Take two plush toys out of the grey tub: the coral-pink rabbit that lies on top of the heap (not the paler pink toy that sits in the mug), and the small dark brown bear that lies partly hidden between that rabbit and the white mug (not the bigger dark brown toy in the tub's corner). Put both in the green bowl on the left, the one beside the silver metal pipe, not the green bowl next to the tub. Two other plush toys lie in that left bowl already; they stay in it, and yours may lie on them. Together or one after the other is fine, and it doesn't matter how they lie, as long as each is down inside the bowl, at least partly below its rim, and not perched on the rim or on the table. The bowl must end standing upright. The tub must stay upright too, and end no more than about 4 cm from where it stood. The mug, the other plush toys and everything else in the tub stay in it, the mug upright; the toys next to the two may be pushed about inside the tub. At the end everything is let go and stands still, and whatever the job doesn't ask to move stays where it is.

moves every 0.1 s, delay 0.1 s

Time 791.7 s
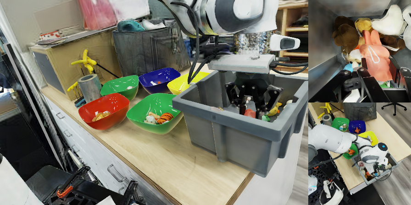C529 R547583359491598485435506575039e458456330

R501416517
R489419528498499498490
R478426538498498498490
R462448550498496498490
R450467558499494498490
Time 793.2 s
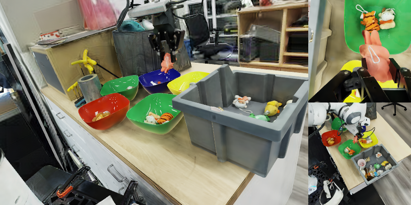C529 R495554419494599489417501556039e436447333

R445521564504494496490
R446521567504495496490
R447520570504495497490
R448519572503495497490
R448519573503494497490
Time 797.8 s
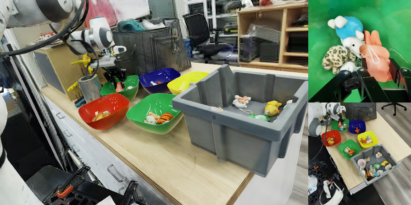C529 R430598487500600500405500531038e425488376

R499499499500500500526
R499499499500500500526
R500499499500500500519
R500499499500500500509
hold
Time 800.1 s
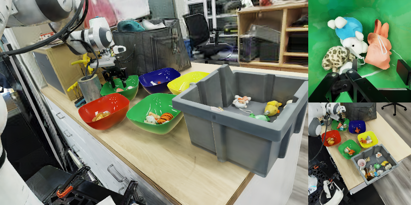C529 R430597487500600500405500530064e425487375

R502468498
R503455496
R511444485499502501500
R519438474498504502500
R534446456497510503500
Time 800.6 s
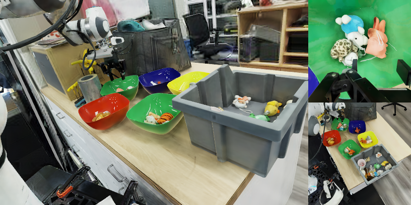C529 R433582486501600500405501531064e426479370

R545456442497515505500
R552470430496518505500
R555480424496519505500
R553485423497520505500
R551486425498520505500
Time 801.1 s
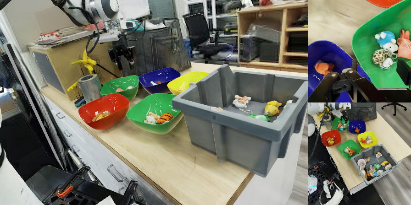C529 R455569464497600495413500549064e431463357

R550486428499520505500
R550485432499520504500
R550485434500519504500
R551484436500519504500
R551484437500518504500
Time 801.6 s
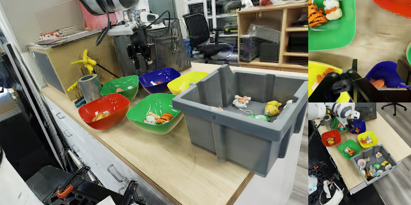C529 R478565437491599492427499569064e436453343

R552483437500518504500
R552483437499517505500
R552482438499517505500
R553483440499517505500
R554483442499517504500
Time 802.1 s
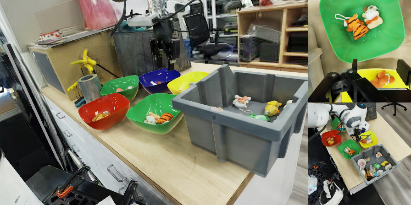C529 R501560411485599492446499584064e439448332

R556485443499517504500
R557487443499517504500
R559490444500516504500
R561491446500516504500
R564493447499516504500
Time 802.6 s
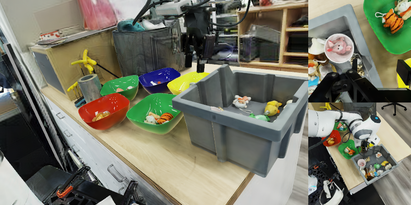C529 R522556384480598493468500595064e444447325

R567496449499516504500
R565511451498517504500
R562526453498518504500
R545544468498512503500
R530555482499506502500
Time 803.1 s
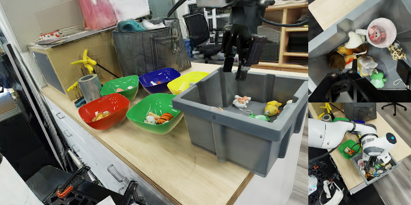C529 R540559360474596496491502600064e452450324

R518553499
R511547508
R509530511
R509517512
R510506513502498498500
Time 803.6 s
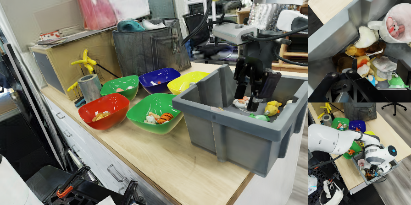C529 R541574356471596494493504600064e458455326

R511503513502498498500
R511502513502499498500
R511502513502499498500
R510502512
R509502508
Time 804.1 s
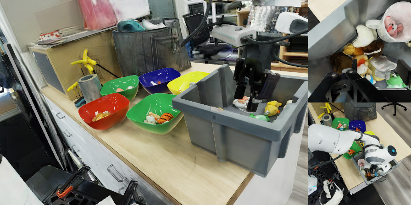C529 R542574358472596496492502600064e459456327

R508503505
R505503502
R503502500
hold
hold
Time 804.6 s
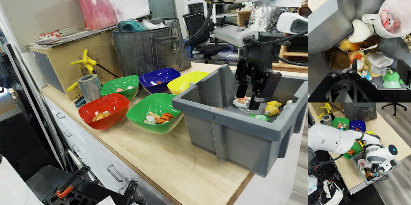C529 R544575360473596496492502600064e460457328

R499498498
R499498498
R498498498
R498499498
R498499498
R498498499
R498498499
R498499500
R498499500
R498499500
R498499500
R498499500
R495508500
R493517500
R489533499
R487547500
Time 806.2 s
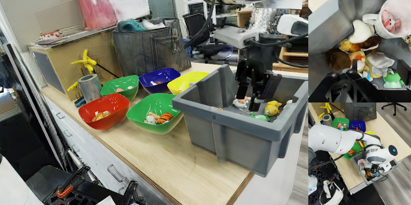C529 R543577359472596496492502600064e461458329

R487554500
R488557500
R491549500
R494540500
R497531501
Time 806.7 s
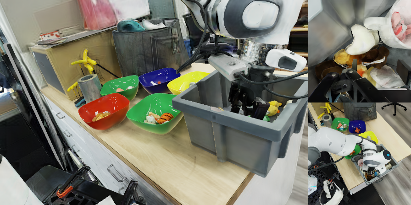C529 R537594359471596496492502600064e463461331

R498525501
R499520501
R500517501
R501513501
R502511501
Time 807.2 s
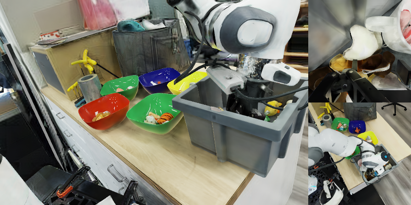C529 R536599358471596496492502600064e464463332

R502509501
R502509501
R502508501
R502508501
R501507500
R501505500
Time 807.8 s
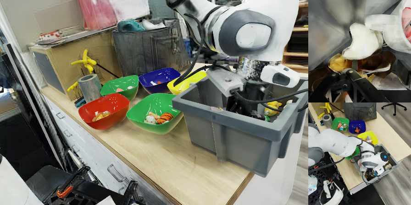C529 R536600359472596496492502600064e465463332

R501503500
hold
hold
hold
hold
R500499500500499500460
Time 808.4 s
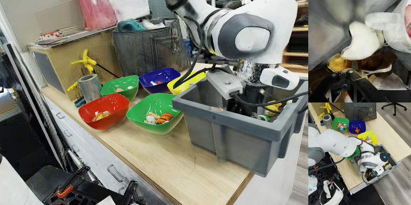C529 R537601359473596496492502600064e465463333

R500499500500499500460
R500499500500499500460
R500499500500500500460
R500499500500500500460
R500499500500500500465
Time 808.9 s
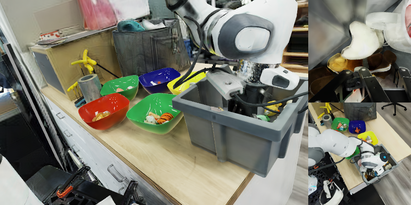C529 R537601359473596496491502600035e465463332

R500499500500500500465
R500499500500500500465
R501493500
R503487500
R507474501
R510462501
R513445500
R515433499
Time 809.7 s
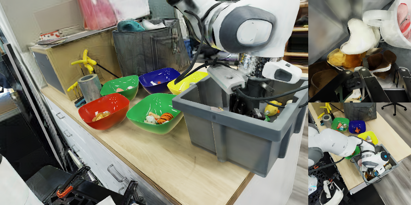C529 R539595360474596498491500600035e463461331

R519420497497500501490
R521411497496500501490
R514408505496501501490
R507409514496501501490
R487427531497494500490
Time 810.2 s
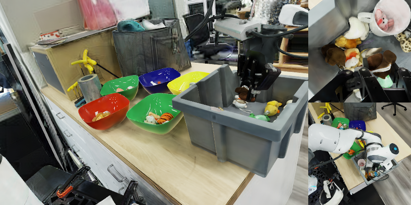C529 R546565363474596499490498599035e458455327

R469445546497487498490
R451469558497484497490
R440485563497483497490
R434497562498483497490
R434502558499484496490
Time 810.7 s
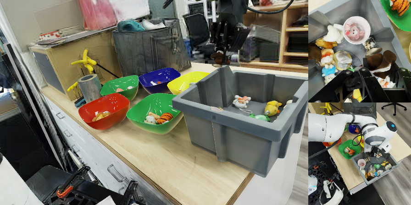C529 R531551387476597497470496595035e450450328

R437506556499484495490
R438507554500484494490
R439509555500484494490
R440511555500485494490
R441512556500485494490
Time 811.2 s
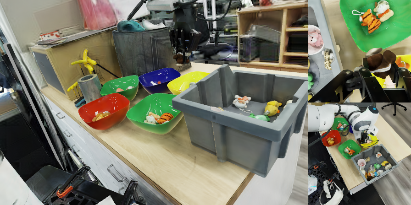C529 R506554411481598495448494585034e442449331

R442514556500485494490
R444515558501485493490
R446517559501484493490
R447519561500484494490
R448520562500484494490
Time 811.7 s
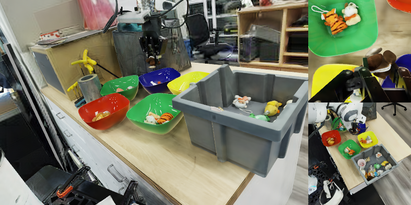C529 R481558434487599496429494571034e436450338

R450519566500485494490
R452518570501485494490
R452518572501485494490
R452519574501485494490
R452520574501485493490
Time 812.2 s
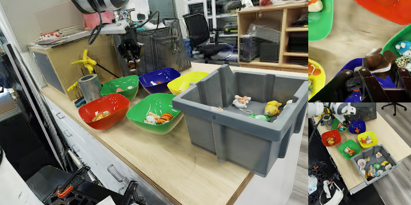C529 R458564456492600497415495552034e433457350

R452522575502484493490
R454532572502484493490
R457542569502483494490
R469553556501488495490
R481559545500493496490
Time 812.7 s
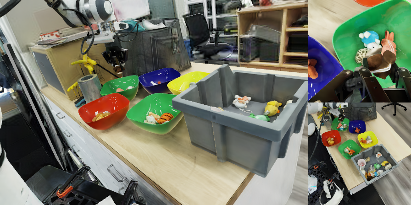C529 R437574478497600500406497533034e429469363

R493557531500497496490
R501551522500498497490
R504539515500499496490
R505530511500500496490
R505521508500500496490
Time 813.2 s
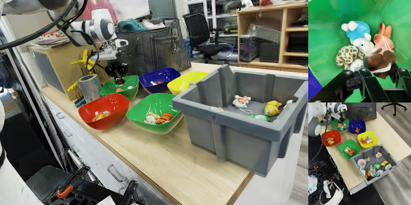C529 R434592484497600500405497531034e428482372

R504516507500500496490
R504510505499499496490
R504507504499499496490
R504505504499499496490
R503504503499499496490
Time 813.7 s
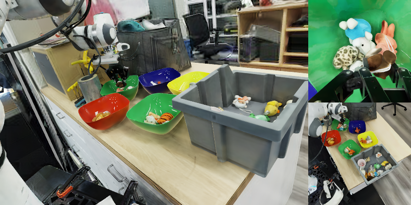C529 R434594485497600500405497531034e428485374

R503504503499499496490
R503505503499499496490
R503505502499500497490
R503504501
R503502500
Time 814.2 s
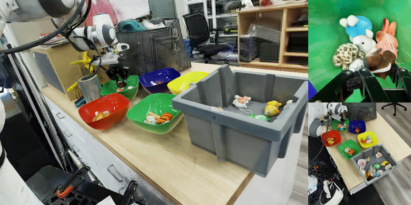C529 R434595486499600501404499529034e428486374

R502500499
R501499498
R500499497
R499498498
R499499498
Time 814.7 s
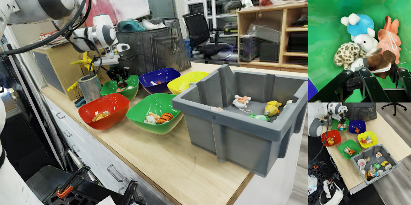C529 R435596487500600500405500530034e427487375

R499499498
hold
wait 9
R500499499500500500530
R500499499500500500530
R500498499500500500530
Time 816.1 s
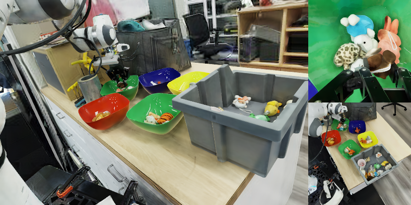C529 R435596486500600500405500531041e427487375

R500498499500500500523
R500492498500500500513
R500486498
R500474498
R500465498
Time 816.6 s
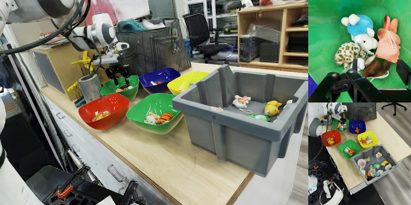C529 R435593486500600500405500531064e427484373

R500451495
R500441491
R502435482
R503434475
R503447473
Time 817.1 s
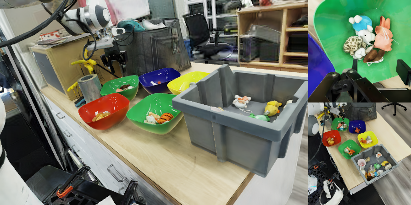C529 R436572484502600500405502531064e426475368

R503461474
R500480481500499503500
R497494489500499503500
R495502495500499504500
R495505499500499504500
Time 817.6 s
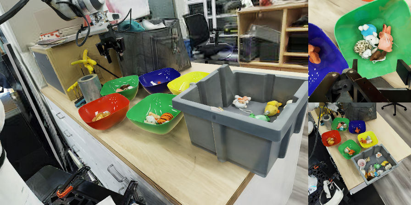C529 R439561477503600499405503531064e426466362

R495504501501499504500
R496502503501499504500
R497501504501499503500
R498500504501498502500
R499500504
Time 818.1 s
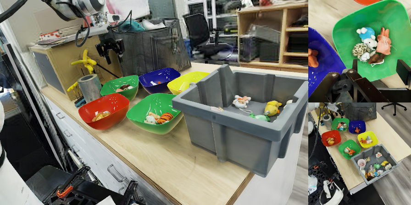C529 R437562477501600499405501531064e427466361

R500500504
R500501504
R501501504
R501501504
R501501503
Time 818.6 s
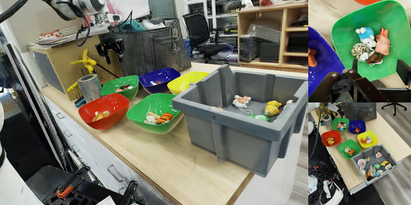C529 R437561477500600499405500530064e427466361

R501501503
R501501503
R500501502
R500501502
R500501502
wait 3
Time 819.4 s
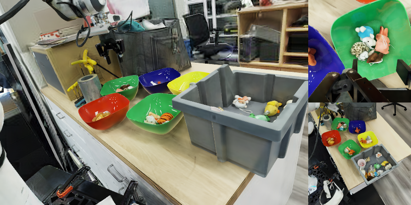C529 R437562478500600500405500530064e427466362

hold
hold
hold
hold
hold
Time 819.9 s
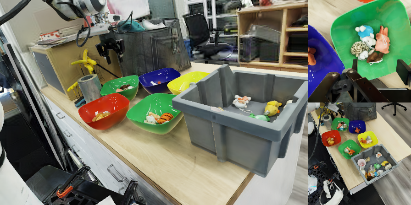C529 R437562478500600500405500530064e427466362

hold
hold
hold
hold
hold
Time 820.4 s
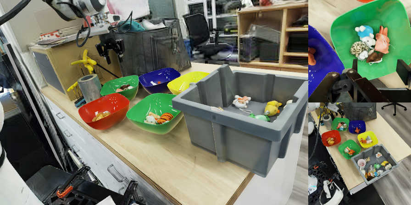C529 R437562478500600500405500530064e427466362

hold
hold
hold
hold
hold
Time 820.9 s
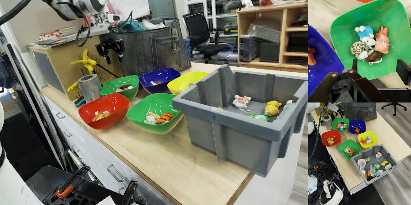C529 R437562478500600500405500530064e427466362

done
